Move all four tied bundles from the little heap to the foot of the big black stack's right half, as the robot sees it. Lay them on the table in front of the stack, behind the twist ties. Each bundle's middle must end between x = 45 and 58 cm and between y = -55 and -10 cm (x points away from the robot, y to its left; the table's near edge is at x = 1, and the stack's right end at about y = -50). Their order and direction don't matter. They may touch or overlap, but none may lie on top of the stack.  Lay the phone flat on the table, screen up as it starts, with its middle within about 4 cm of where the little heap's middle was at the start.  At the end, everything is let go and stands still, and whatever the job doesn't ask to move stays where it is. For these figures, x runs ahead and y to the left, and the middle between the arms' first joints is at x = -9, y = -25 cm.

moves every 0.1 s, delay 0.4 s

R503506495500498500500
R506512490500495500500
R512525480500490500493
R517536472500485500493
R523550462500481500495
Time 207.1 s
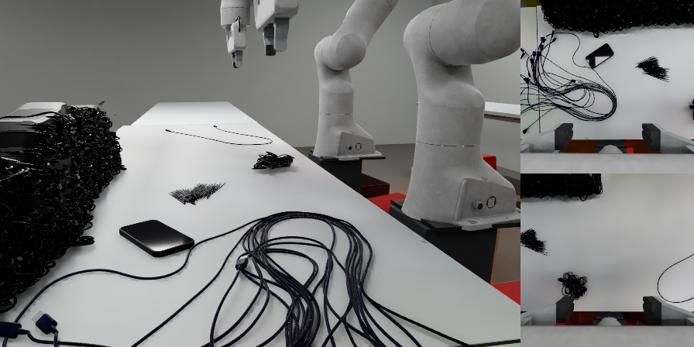C513 R483492581503600499484501599079e595405601 L505489428500600498487502599078e619405447

R528558456499478500500
R531563452499476500491
R532565452499475500495
R532565452499474500492
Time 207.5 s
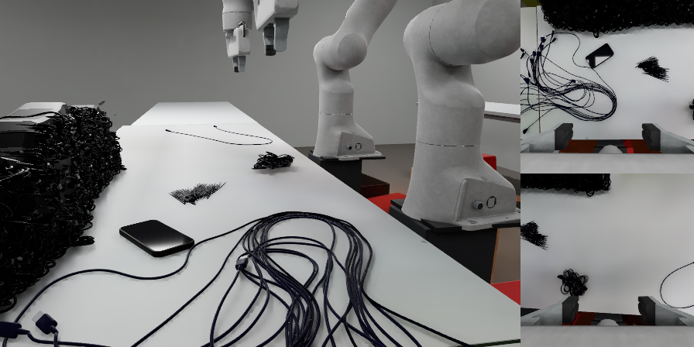C513 R485497576503600501475500597068e594405602 L505489428500600498487502599078e619405447

R531566452499474500500
R530565453499475499492
R530565454500476498500
R526558460500478498495
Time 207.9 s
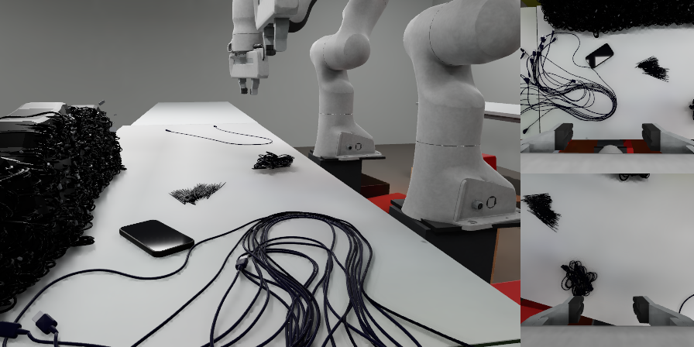C513 R493513562501600501453499588057e586402602 L505489428500600498487502599078e619405447

R523553465500481498500
R517541474500486498500
R511531480500490498500
R505519486500493498500
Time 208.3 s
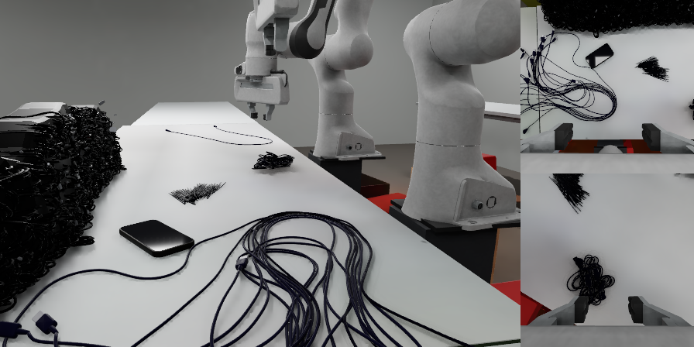C513 R502530548499600501432499574046e571399596 L505489428500600498487502599078e619405447

R501511491500495499500
R500506495501497499500
R501504497
R501503498
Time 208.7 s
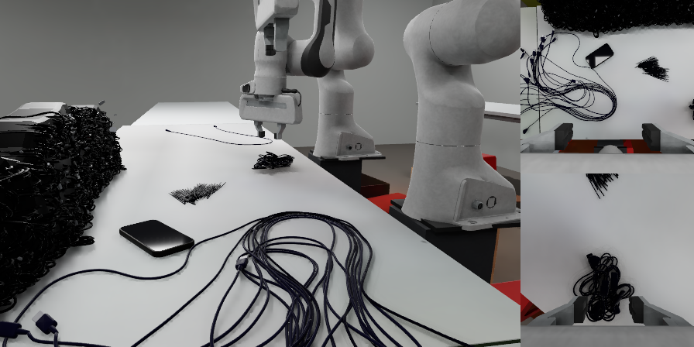C513 R507541541500600500423499564046e557399586 L505489428500600498487502599078e619405447

R501503498
R501503498
R501503499
R501502499
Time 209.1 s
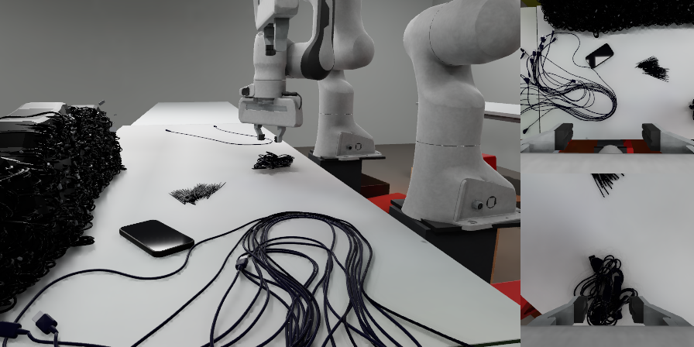C513 R507542540500600500422500562046e554399584 L505489428500600498487502599078e619405447

hold
hold
hold
hold
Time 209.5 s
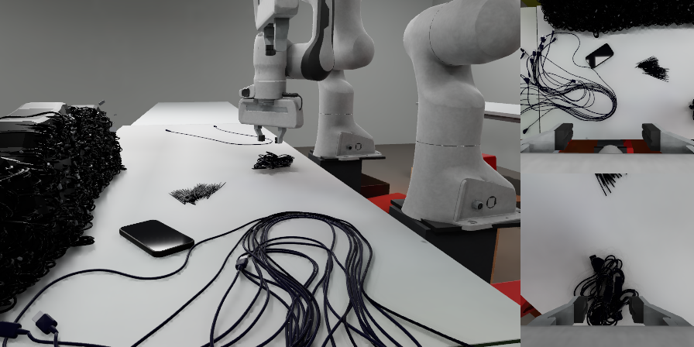C513 R507543539501600501421500561046e553400583 L505489428500600498487502599078e619405447

hold
R499505498
R498511496
R498520494
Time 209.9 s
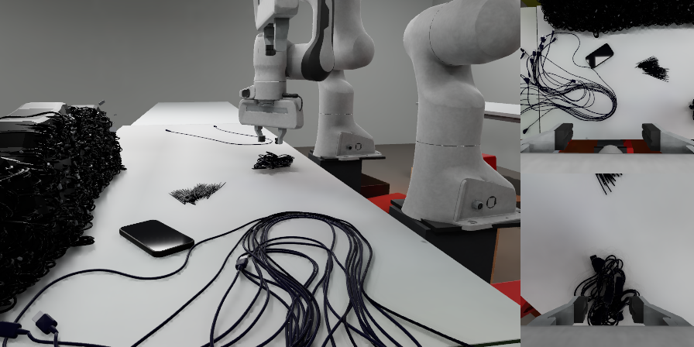C513 R507543539501600501421500561046e552400583 L505489428500600498487502599078e619405447

R498527493499501500500
R498529494
R497529496
R497524498
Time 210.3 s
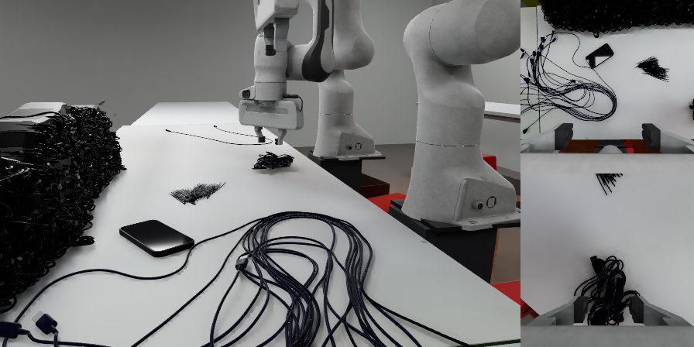C513 R507544538500600501421499561046e551400582 L505489428500600498487502599078e619405447

R497520498
R498514498
R498511498
R498506499500500500495
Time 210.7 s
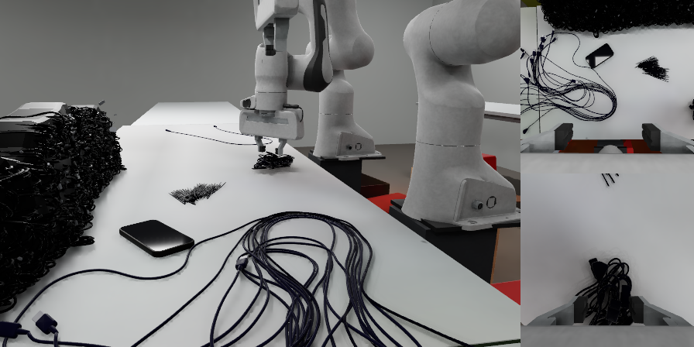C513 R507551537500600501421499562046e541403577 L505489428500600498487502599078e619405447

R498504499500500500495
R498502500500500500495
R498501500500500501495
R498501500500500501495
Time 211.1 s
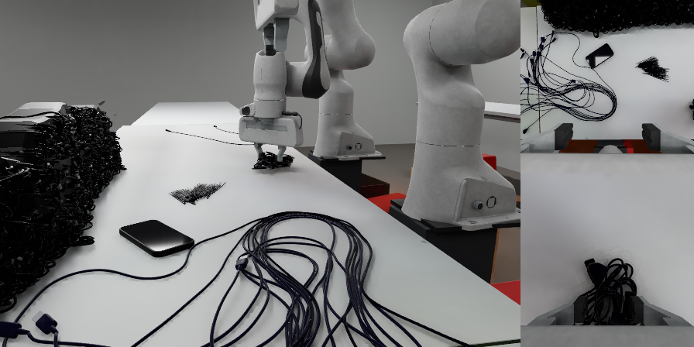C513 R507555537501600501422500562044e536406573 L505489428500600498487502599078e619405447

R498501500500500501495
R499500500500500500495
R499500500500500500495
R499500500500500500508
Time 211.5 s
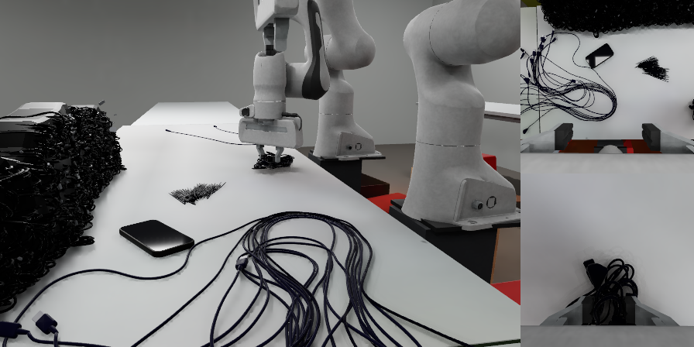C513 R507556537501600501422500562031e535406572 L505489428500600498487502599078e619405447

hold
R499495500
R500489500
R500482500
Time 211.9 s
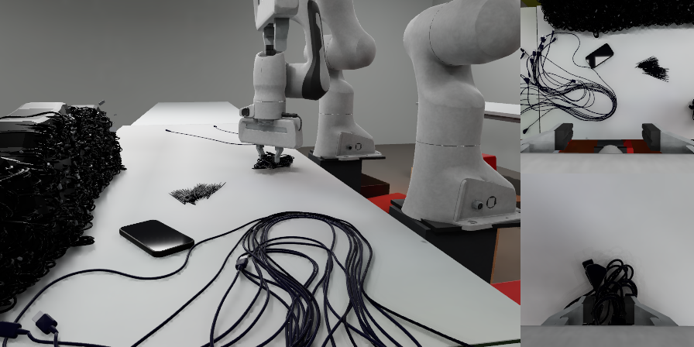C513 R507556537500600501422500562030e535406572 L505489428500600498487502599078e619405447

R500474501
R500473504
R501474506
R502481509
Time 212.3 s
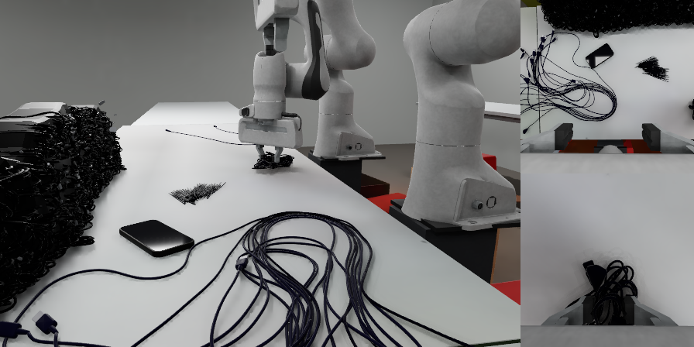C513 R507556536500600500422500562030e536406572 L505489428500600498487502599078e619405447

R504487511
R505492511
R505494511
R505495510
